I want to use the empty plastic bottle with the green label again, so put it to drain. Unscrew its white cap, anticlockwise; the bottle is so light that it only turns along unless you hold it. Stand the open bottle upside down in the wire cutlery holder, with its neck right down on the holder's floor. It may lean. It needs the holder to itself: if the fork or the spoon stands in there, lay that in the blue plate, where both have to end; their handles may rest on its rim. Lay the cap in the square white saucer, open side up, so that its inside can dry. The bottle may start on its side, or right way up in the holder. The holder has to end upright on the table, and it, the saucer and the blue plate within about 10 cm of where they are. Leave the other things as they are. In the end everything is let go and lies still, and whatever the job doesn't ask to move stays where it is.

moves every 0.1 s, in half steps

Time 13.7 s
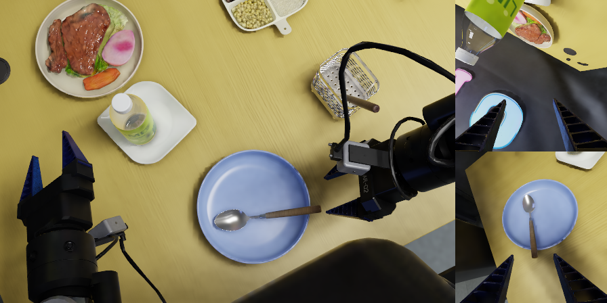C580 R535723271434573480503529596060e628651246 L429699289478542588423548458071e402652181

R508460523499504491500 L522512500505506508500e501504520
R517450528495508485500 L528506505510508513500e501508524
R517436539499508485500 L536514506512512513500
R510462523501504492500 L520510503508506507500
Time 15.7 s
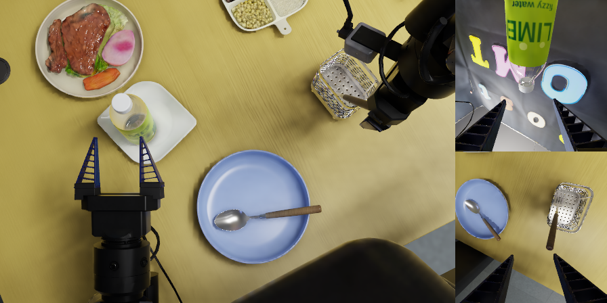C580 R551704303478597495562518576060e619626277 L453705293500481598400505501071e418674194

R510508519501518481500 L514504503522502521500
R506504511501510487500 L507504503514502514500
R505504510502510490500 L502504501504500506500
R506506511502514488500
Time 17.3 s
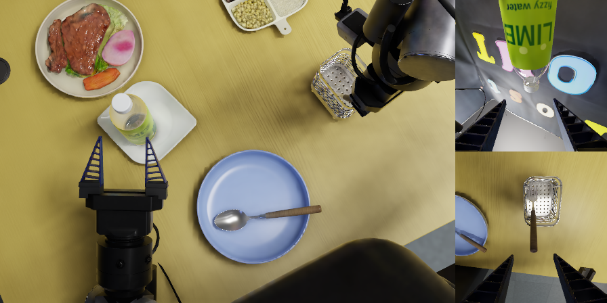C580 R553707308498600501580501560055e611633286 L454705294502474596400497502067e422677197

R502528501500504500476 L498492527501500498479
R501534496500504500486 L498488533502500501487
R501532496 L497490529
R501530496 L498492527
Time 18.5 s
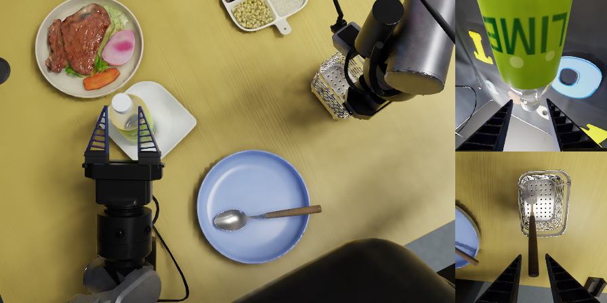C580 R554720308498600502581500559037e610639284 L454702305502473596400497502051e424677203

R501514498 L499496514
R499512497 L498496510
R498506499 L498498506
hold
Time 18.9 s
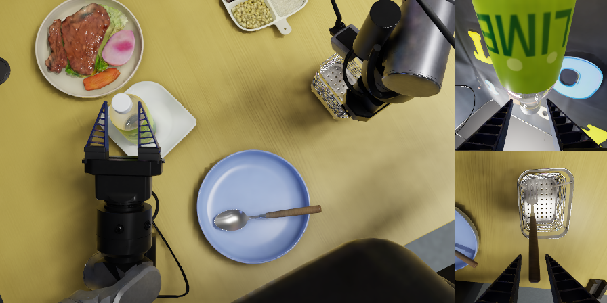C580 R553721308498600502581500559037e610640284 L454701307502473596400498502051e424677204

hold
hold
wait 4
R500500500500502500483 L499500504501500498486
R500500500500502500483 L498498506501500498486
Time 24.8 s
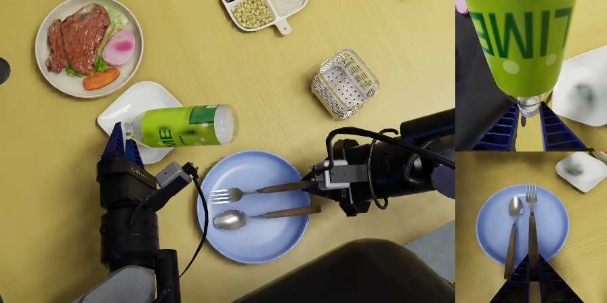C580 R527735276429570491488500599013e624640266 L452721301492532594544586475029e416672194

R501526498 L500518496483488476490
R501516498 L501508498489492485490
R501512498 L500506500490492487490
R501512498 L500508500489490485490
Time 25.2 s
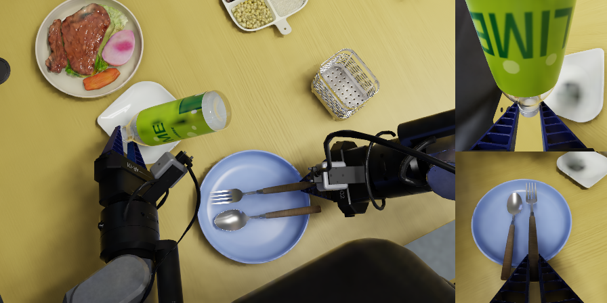C580 R527738276430570491488500599013e624643266 L451724300490543590556577470029e415671196

R501514498 L500508500489490485490
R501510498 L500504500495494492490
R501510498 L500504500493494491490
R501510498e494500510 L501510496489490485490
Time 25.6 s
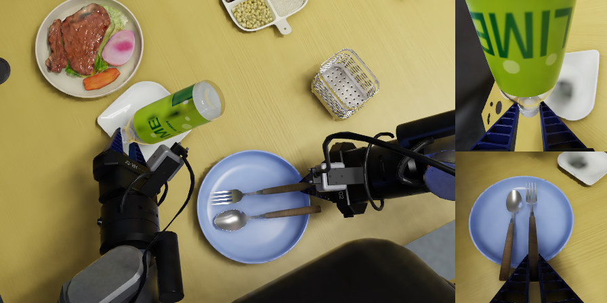C580 R527740276430570491488501599013e623644266 L451726300489550586564570468029e415671197

R501512498e493500512 L500506500489488485490
R500508500 L502504501493492491490
hold
hold
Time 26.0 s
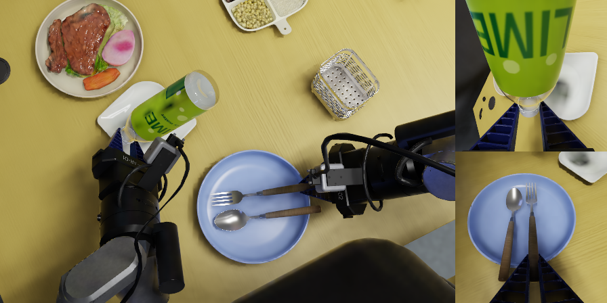C580 R527741276430571491488501599013e623644267 L451727300488554583569565468029e416671199

hold
hold
R500500500500500500516
R500500500500500500516
R500500500500500500513
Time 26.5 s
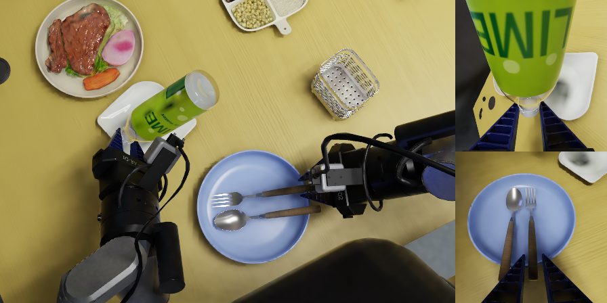C580 R527741276430570491488501599027e623644267 L451727300488554583569565468029e416671199

hold
hold
hold
hold
R520458503500500500517
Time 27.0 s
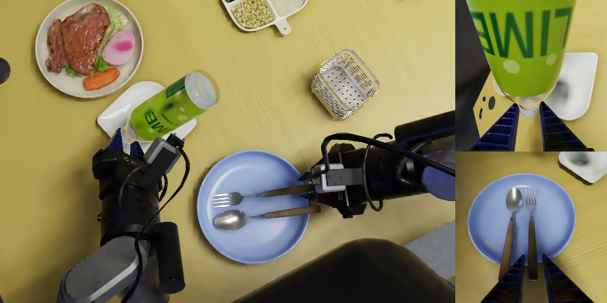C580 R528740276430570491488501599031e623643267 L451727300488554583569565468029e416671199

R539418504500500500517
R510422519490510498540
R472444528475520497540
R456448537473522498540
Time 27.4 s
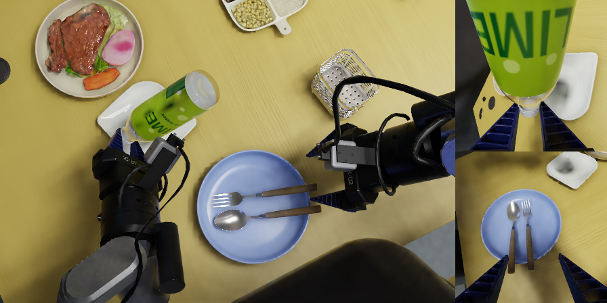C580 R528727280430570489499514599081e623631271 L451727300488554583569565468029e416671199

R457448539473522498528e489506517
R458450537473522498516e486512518
R456450541473522498505
R457450539473522498500
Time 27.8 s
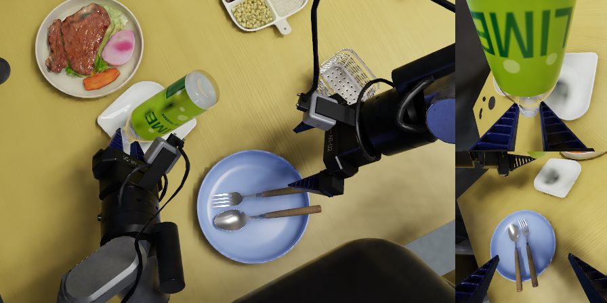C580 R519717287429569486516535592103e620632275 L451727300488554583569565468029e416671199

R456450541474522496500
R459452540474522496500
R459452540474522496500
R460452538472522495500
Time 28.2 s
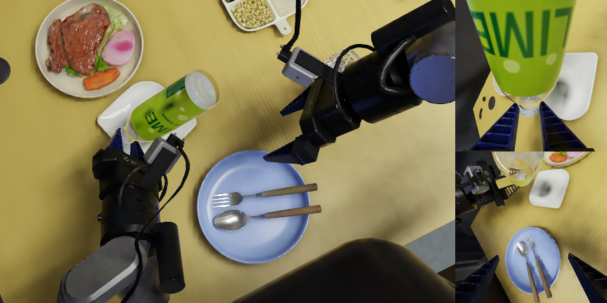C580 R511707295429568484532552579103e615635281 L451727300488554583569565468029e416671199

R458450537472522495500
R458452537472522495500
R460452538472522495500
R460454538471522493500
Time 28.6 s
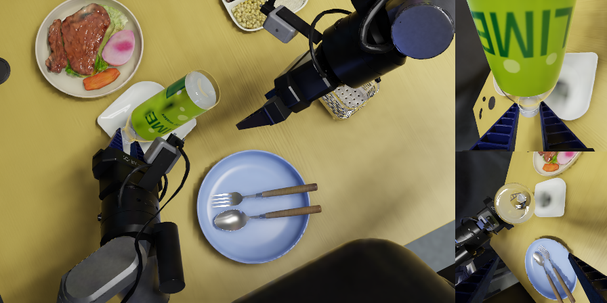C580 R502697302429567481547566559103e608636288 L451727300488554583569565468029e416671199

R460454538471522493500
R457456535472522494500
R458462531472524494500
R457482518471522493500e457520522
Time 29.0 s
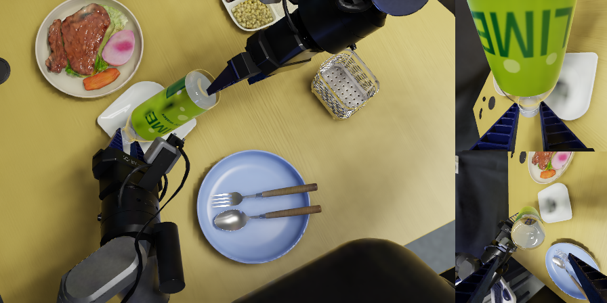C580 R493690308429567479558574534103e599637293 L451727300488554583569565468029e416671199

R458502509471522493500e459526516
R463514501472524494500
R471520497473526492500
R476524491473524492500
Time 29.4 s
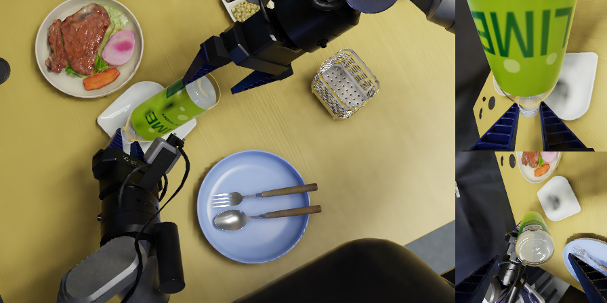C580 R486692309428566478566574507103e593641296 L451727300488554583569565468029e416671199

R478522491473524492500
R481520493473524492500
R482516495475522492500
R488510498484514496500
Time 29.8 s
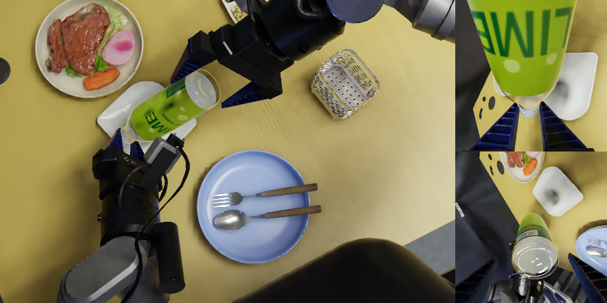C580 R482696308428566477569570483103e590643296 L451727300488554583569565468029e416671199

R491508496487512495500
R493510497483516494500
R491510496484514496500
R494506498490508498500
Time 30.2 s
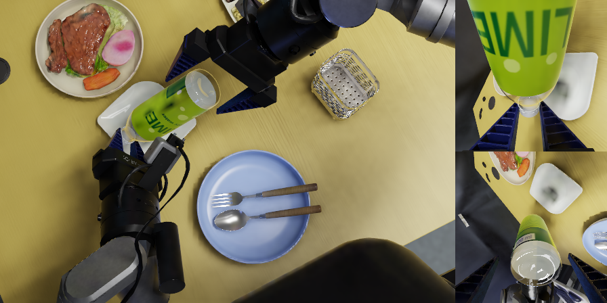C580 R480698307428566478569565469103e589644296 L451727300488554583569565468029e416671199

R495506496489510496489
R494508498483516494489
R491508495482516495494
R495504496490508498500
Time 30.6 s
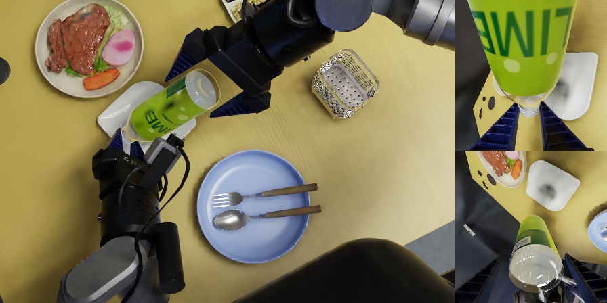C580 R479699307428566478568559456093e589644297 L451727300488554583569565468029e416671199

hold
hold
hold
hold
R501504503497500501480
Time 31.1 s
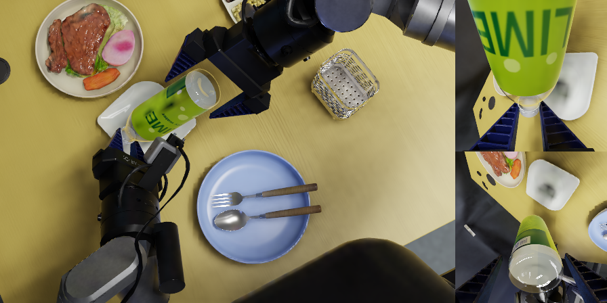C580 R479699307428566477567559455089e588644297 L451727300488554583569565468029e416671199

R502506507497498503480
R503504510497498503488
R502500507497500501460
R501500503500500500460
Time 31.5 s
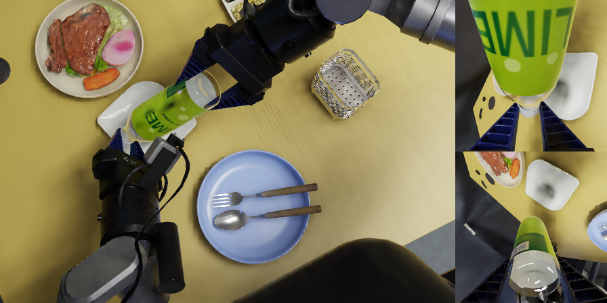C580 R480700308427564475567558455060e588646296 L451727300488554583569565468029e416671199

R500498500500500500460
R500498500500500500460
R500498500500500500460
R500498500534470511490
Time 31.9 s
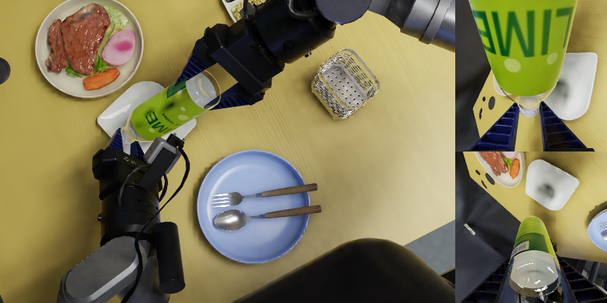C580 R480700308428564475568562461060e587646296 L452727300488554583569565468029e416671199

R500498500568440524490
R500498500577430528490
R502496501578430526490
R502496501578430526490
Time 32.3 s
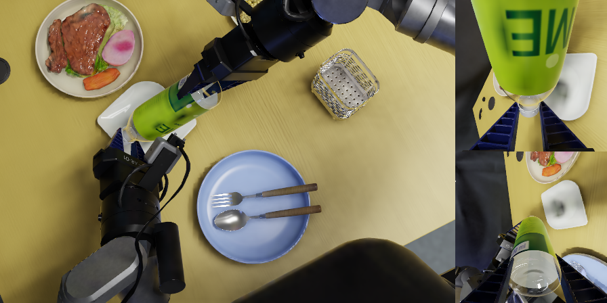C580 R480700308428564475555576536060e586648296 L452727300488554583569565468029e416671199

R502496501578430526490e498520493
R502498501578432526490e501522492
R502498501578432526490
R502498501578430526490
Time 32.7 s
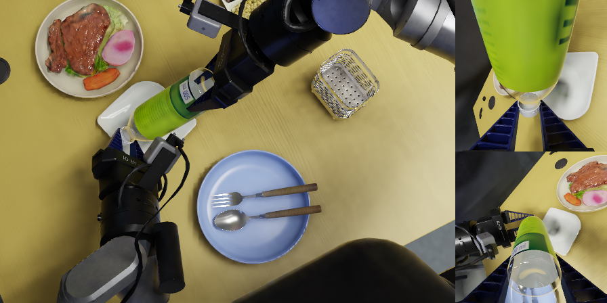C580 R480699307428564475507543590060e587651295 L451727300487554583569565468029e416671199

R502500501578430526490
R504502501580430527490
R502500501580430527490
R502500501544462515490e504518489
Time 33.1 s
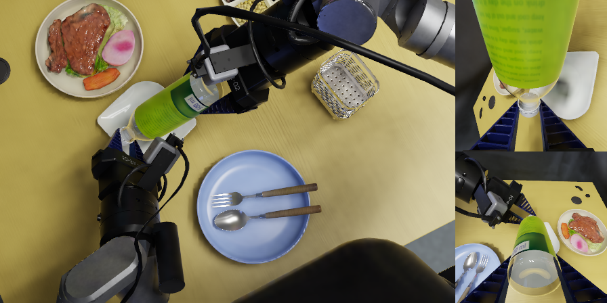C580 R481699307428565475458488590060e589652293 L451727300487554583569565468029e416671199

R501500503509492504490e498516493
hold
hold
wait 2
R522484509
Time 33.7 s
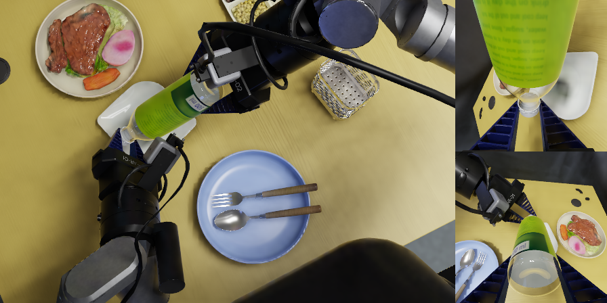C580 R482699307428565475456486589060e589653293 L452727300488554583569565468029e416671199

R547466516501502498490
R559458519
R535474509 L496500499
R539484509500502494490e518496492 L496500499
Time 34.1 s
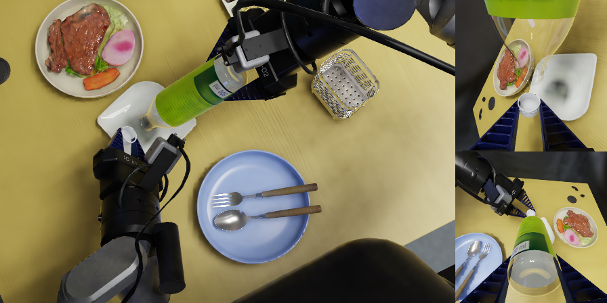C580 R491693310429566476457487589060e596649292 L452726300488554583569565468029e416671199

R557484509499502491490e523492490
R568480518500504489490
R543488510500502494490
R542488508500502494490 L501508509504498491490
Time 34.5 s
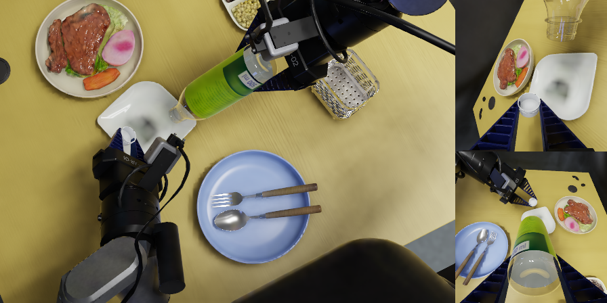C580 R502690313433570477459490590060e600646290 L452727300488554584570564469029e416671199

R558486510499502491490 L506516517508496479490
R567484515500502489490e522490487 L509522516509494478490
R565486514501504487490e518496488 L509522516507494477490
R564484516501506487490 L509522516506494472490
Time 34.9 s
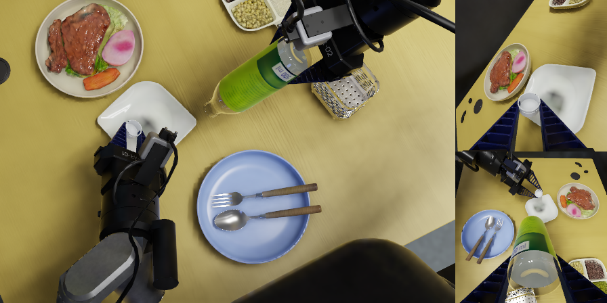C580 R515688316438576479460493591060e605643288 L454730304494550586581553475029e418674197

R551486513502504490490 L504518512506496479490
R551486511500504489490 L506520513507496477490
R564486512499506485490 L509520516508494469490
R566484517500506483490e513486494 L507522516507492466490
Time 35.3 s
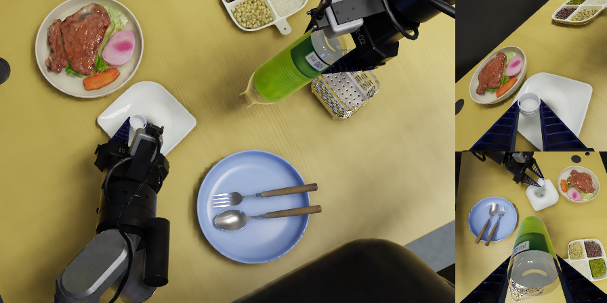C580 R527685319445582481462497593060e609637286 L455733307501546589591536481029e421677194

R559486514499506485490e508490495 L505520515507494466490
R551486513501508486490 L506518513505494465490
R551488511502508484490 L504518512505494465490
R546490509502506484490 L506516511506496464490e531526480
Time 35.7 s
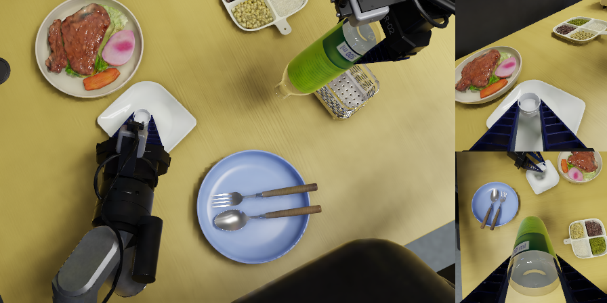C580 R538683321454587484467500594060e611633285 L457736311509540591598513485029e425681191

R541490510502506484490 L501518509503496465490
R538490508502508484490 L497512503502496479490
R536492507502508484490 L497504501500498494490
R532494506502506484490
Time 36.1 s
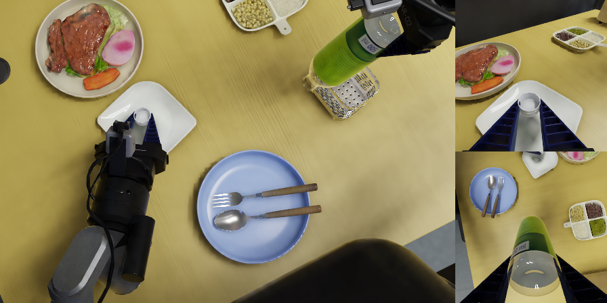C580 R546681323463592488473502596060e612629285 L457738311512538592599501487029e428683190

R530494505502506484490
R526494504502506484490e500462500
R522494504501506486490e500460500
R514496503502504490490
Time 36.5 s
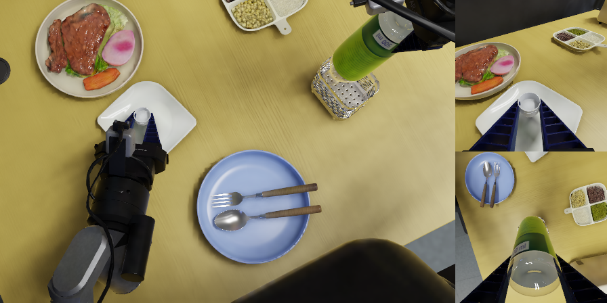C580 R551680324472596490477503597060e612623286 L457738311512538592599500487029e428683190

R510498502501504492490
R513498501502504490490
R513498501502504490490e498478499
R509498499500502494490e501474498
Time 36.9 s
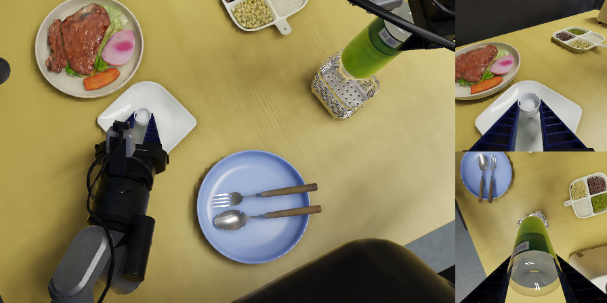C580 R553679325478597492480504598060e611621286 L457738311512538592599500487029e428683190

R508498501501502492490
R510498502502504490490
R511498500502504490490
R505500498
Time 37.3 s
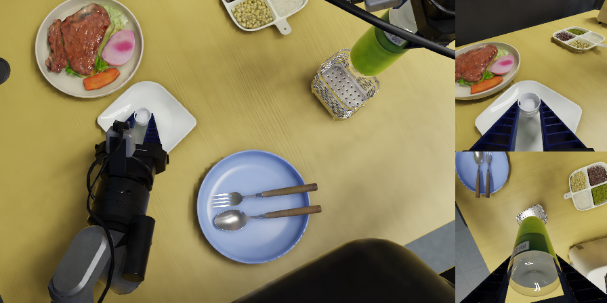C580 R555679325484598494483503599060e610619287 L457738311512538592599500487029e428683190

R501500498e501488498
Re501488496
hold
hold
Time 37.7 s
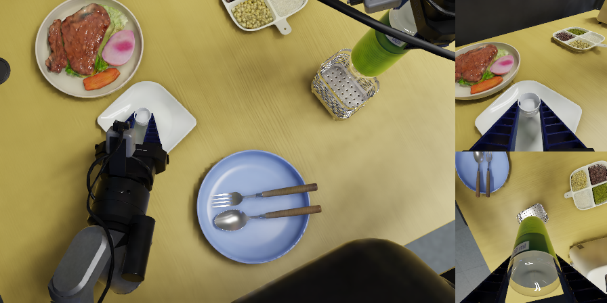C580 R555679325484599494483504599060e610618287 L457738311512538592599500487029e429684190

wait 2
R487526495505500493490 L500522500
R473552492508500486490 L500542500
R465568484505498481490 L496556499
R481540488502498488490 L494536498
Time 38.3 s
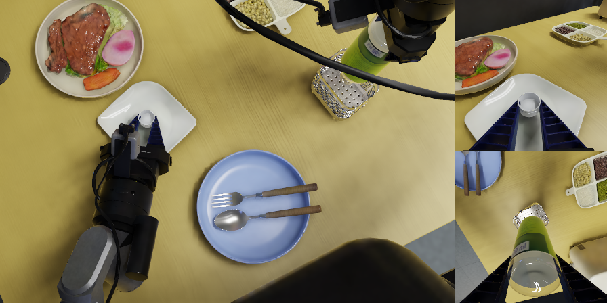C580 R551688324493600498484501599060e606623290 L458745312513538592599500486029e435687190

R487542490503498493490e485506511 L494526498
R487558495504500491490e483510511 L496520500
R487562490502498490490 L496522499
R491550495 L496512499
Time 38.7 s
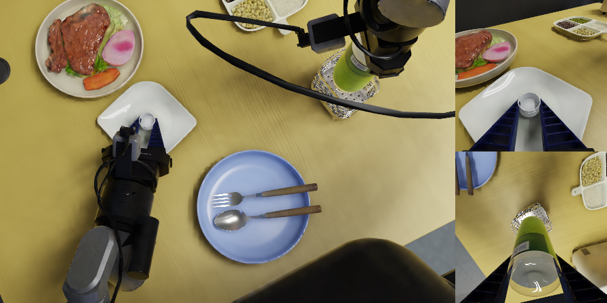C580 R548699323499600500484499599060e603626293 L457749312512538592599500487029e438689190

R497542497 L498504499
R501538496
R501530496
R501524498
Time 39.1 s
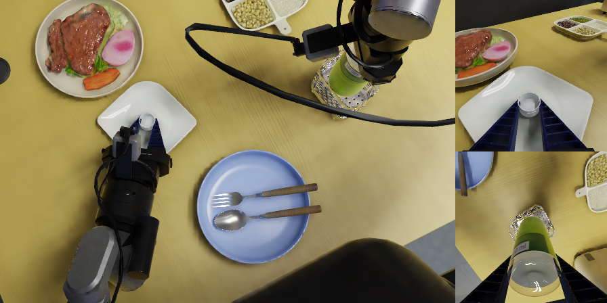C580 R548705323499600500483499599060e602629293 L457749312512538592599500487029e439689190

R503520499
R503518499
R503516499
R500514500e497496501
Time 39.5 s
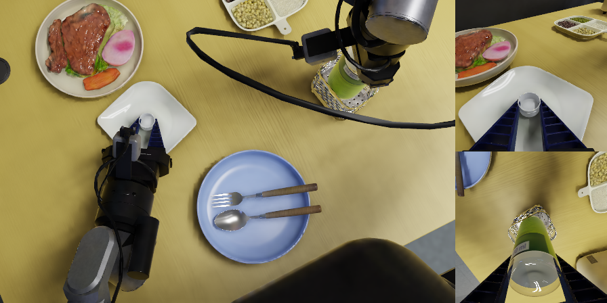C580 R548708323499600500483500599060e602630293 L457749312512538592599500487029e439689190

R500514500e497496503
R502512501
R502510501
R503506499
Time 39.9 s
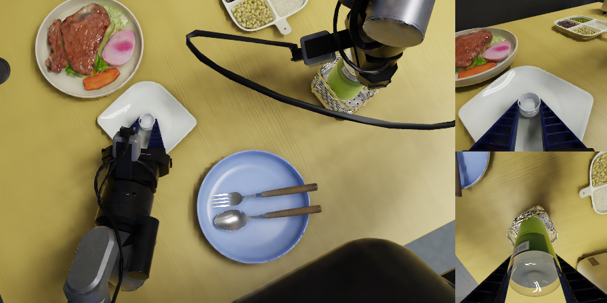C580 R548710323499600500483500599060e602630293 L457749312512538592599500487029e439689190

hold
hold
hold
R500502500500500500529 L498500499500500500522
R500502500500500500529 L500500500500500500522
